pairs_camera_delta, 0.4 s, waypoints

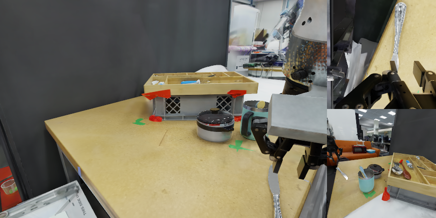R 211 98 300, 13 82 56, -90 -13 41, 32. Camera 304, -4 -94 -34

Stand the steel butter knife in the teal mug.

position x=+0 y=+75 z=+20 rotation rx=-2.2 ry=+0.4 rz=-0.1 grip=-1
